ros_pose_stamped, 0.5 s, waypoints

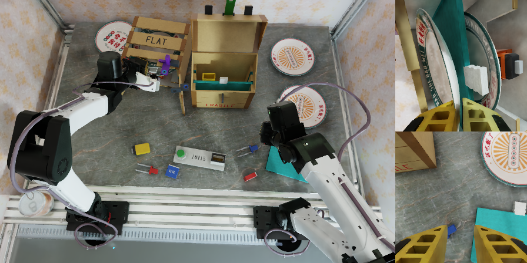R 258 -247 134, 49 -5 -87, -14 -99 -2, 28. L 496 177 114, 78 -38 -49, -46 19 -87, 5. Camera 10 -29 844, 32 2 -95, 3 -100 -1
right_pose: {position: {x: 0.2579, y: -0.2468, z: 0.1336}, orientation: {x: 0.964, y: -0.070, z: 0.257, w: 0.007}}
right_gripper: {position: 0.0276}
left_pose: {position: {x: 0.4960, y: 0.1774, z: 0.1143}, orientation: {x: -0.469, y: 0.725, z: -0.431, w: 0.261}}
left_gripper: {position: 0.0048}

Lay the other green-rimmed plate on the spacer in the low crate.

right_pose: {position: {x: 0.2576, y: -0.2466, z: 0.1334}, orientation: {x: 0.964, y: -0.069, z: 0.256, w: 0.007}}
right_gripper: {position: 0.0278}
left_pose: {position: {x: 0.4886, y: 0.1821, z: 0.1075}, orientation: {x: -0.467, y: 0.732, z: -0.422, w: 0.262}}
left_gripper: {position: 0.0000}
